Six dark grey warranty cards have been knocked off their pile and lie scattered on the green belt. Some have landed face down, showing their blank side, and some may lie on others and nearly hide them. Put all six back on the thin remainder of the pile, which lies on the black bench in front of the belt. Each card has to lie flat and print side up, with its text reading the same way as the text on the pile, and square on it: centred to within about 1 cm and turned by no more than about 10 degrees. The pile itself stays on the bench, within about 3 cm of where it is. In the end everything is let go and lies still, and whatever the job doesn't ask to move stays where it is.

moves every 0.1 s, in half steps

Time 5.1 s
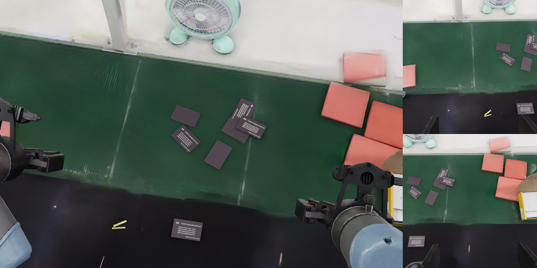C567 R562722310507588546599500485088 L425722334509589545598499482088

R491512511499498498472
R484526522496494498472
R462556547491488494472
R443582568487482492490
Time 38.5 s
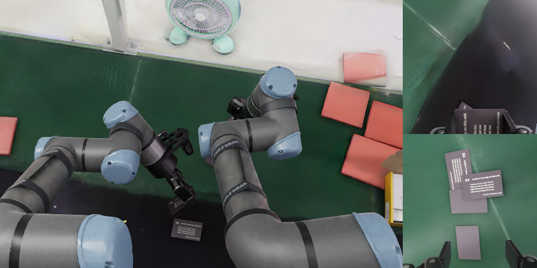C567 R533820392488599508582515445065 L496822341548581465528448419052

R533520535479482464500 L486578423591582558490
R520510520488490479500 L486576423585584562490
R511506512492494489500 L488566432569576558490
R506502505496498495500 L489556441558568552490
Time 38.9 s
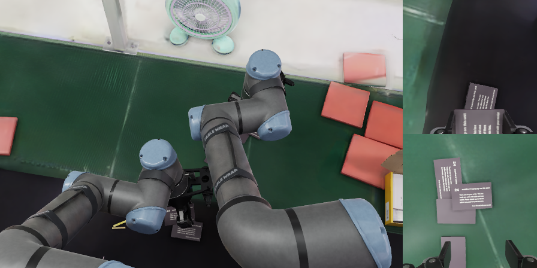C567 R536821396499600500586501449065 L494832332517598486505485401052

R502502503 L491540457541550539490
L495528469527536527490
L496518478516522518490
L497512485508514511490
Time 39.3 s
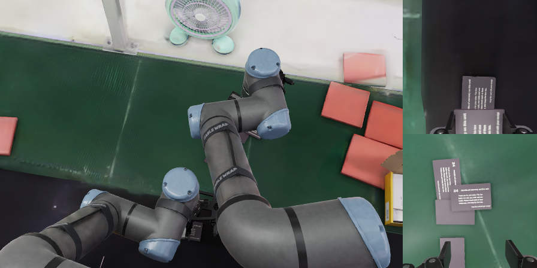C567 R536822396500600500586500450065 L494835328502600499489499401052

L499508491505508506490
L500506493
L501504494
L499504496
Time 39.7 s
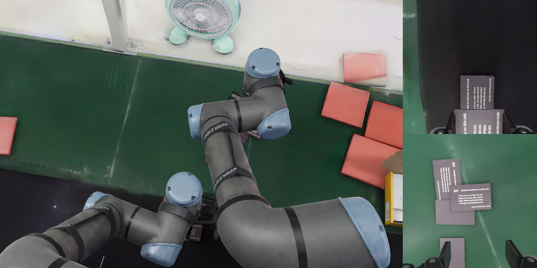C567 R536822396500600500586500450065 L493836328500600501487501401052

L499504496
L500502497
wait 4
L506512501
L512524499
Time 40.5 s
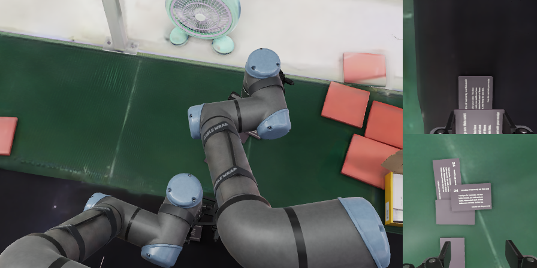C567 R536822396499600500586500450065 L494836327500600500486500401052

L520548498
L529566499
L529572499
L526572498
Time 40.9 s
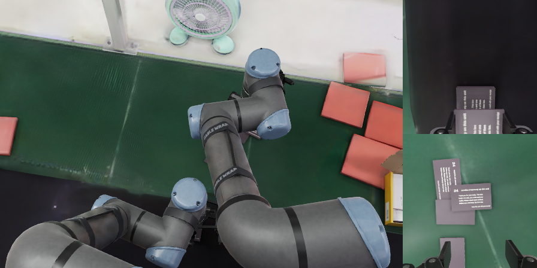C567 R536822396499600500586500450065 L496843326500600500486500401052

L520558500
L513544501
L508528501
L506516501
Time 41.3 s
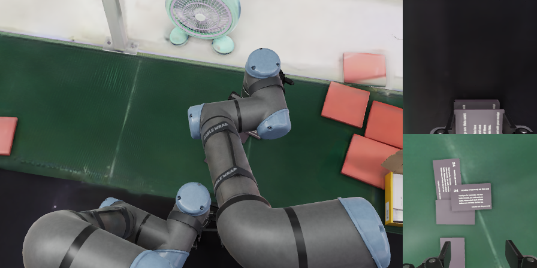C567 R536822396499600500586500450065 L498849326500600500486500401052

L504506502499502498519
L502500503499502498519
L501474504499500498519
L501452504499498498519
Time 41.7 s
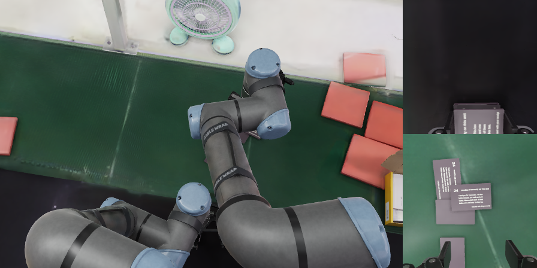C567 R536822396499600500586500450065 L498850326500600500486500401055

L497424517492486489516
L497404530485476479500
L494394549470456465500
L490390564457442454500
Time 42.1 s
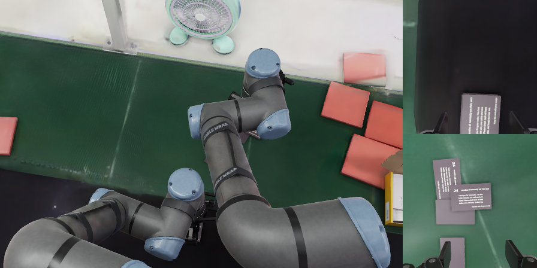C567 R536822396499600500586500450065 L498840329508599493495494400071

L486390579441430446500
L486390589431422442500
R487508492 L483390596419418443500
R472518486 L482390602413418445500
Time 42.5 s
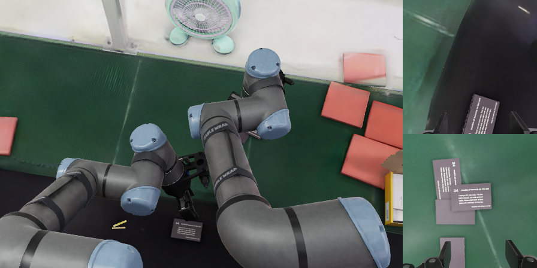C567 R535822396499600500586500450065 L497828339535590473520465408071

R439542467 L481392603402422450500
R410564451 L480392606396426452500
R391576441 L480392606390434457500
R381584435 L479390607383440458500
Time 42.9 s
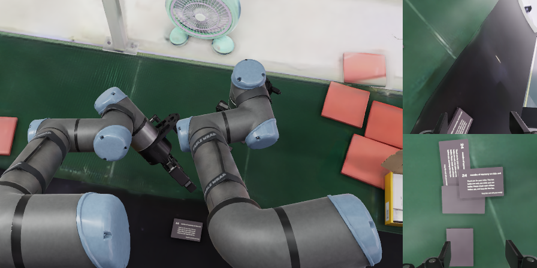C567 R526828391499600500586501450065 L495816350563564455532426441071

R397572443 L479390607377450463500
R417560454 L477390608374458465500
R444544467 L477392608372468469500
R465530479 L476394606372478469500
